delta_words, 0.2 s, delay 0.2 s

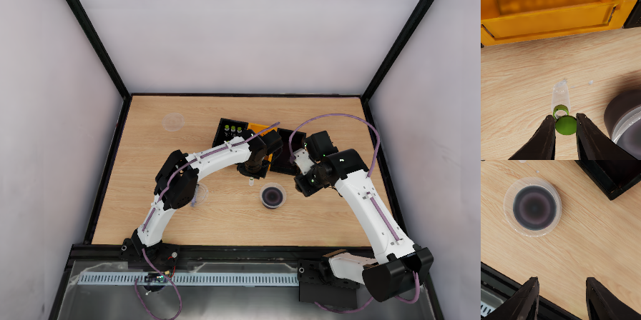R 200 760 339, -14 97 21, 84 1 55, 35. L 52 885 438, 5 99 10, 94 -2 -33, 15. Camera 968, 0 87 49, 100 0 0

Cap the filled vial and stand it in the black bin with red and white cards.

R right 0 tipaway 0 open 1 L left 5 down 6 near 3 tipnear 1 tipleft 1 close 15
